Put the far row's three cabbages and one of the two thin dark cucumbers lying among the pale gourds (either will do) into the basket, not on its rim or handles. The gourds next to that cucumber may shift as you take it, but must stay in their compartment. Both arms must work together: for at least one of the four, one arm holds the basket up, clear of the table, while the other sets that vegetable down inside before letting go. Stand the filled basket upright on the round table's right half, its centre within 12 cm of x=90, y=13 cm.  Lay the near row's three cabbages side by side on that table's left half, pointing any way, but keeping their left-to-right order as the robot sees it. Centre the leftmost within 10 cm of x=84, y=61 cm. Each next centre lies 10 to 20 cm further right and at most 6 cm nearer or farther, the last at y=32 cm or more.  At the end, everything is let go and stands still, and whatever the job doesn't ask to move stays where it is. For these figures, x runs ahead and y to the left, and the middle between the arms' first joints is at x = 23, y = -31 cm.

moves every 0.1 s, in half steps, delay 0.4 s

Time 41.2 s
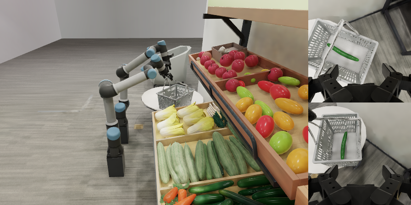C526 R535664703544579543570500429085 L539658752530595491471500404085

hold
hold
hold
hold
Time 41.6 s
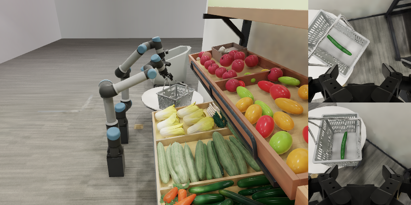C526 R535664703544579543570500429085 L528648740531595496488500401085

R509500495
R530498473499506498500
R565498440496512495500
R599496401493518492500
R629496362491522488500
R649494320489526487500
R659496275486532486500
R659496230482536486500
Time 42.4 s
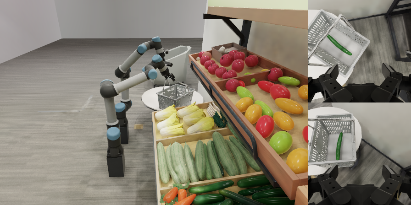C526 R541663697547579540567498426085 L528648741531595497489500401085

R601498313487526490500
R592498284486526491500
R586500230482532492500
R577500256484528493500
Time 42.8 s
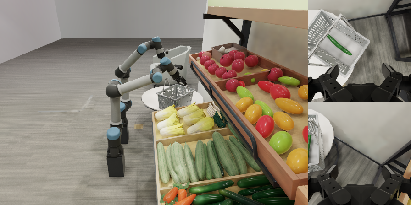C526 R567662663559577525553487416085 L528648741531595497489500401085

R553502233483532494500
R529502182479536495500
R523502212481532495500
R489504202480532497500
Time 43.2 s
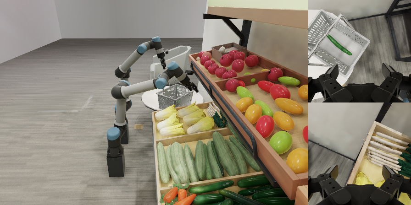C526 R585662619567574506535476410085 L528648741531595497489500401085

R451508159477538501500
R451508191479536502500
R414510196480536504500
R368512172478538504500
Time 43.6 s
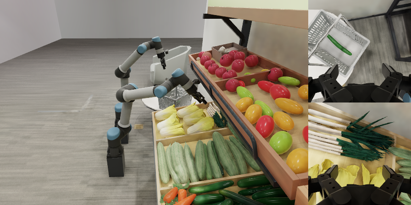C526 R590662570568572484516464408085 L528648741531595497489500401085

R378510204480534504500
R346514221481534507500
R300516211480538510500
R316514241484534508500
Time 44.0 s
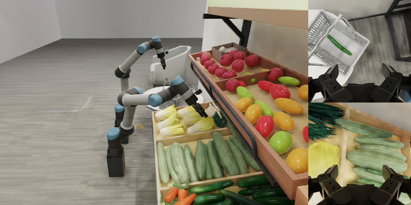C526 R578663515561569461496453412085 L528648741531595497489500401085

R296514273485532510500
R260518274485536512500
R281518300485532512500
R278518331489530511500
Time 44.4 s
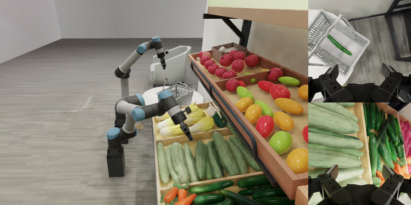C526 R547665459546564439479441422085 L528648741531595497489500401085

R255518344488530513500
R279516363491528510500
R291516393492526512500
R288516408494526511500
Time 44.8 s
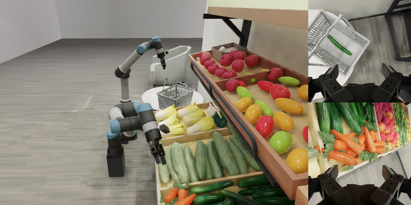C526 R509668424529561426469433433085 L528648741531595497489500401085

R309514418494522511500
R338514441497518508500
R355512453497516508500
R332514449495518508500
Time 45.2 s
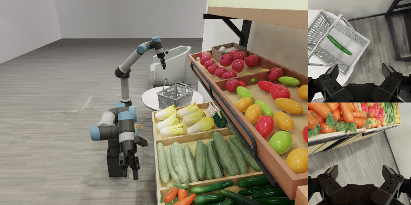C526 R470670401512558419463427442085 L528648741531595497489500401085

R397512472498512505500
R454508486
R490506495
R499506496
